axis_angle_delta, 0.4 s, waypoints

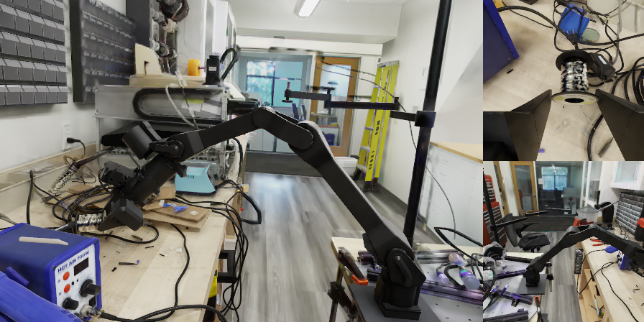R 604 -82 89, 70 17 -69, 37 -92 15, 50. Camera 285 562 381, 4 -98 -21, -100 -6 6

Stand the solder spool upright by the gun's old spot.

position: -0.1 0.6 1.4; rotation: 0.72 0.18 -0.67 47.6; gripper: 0.9
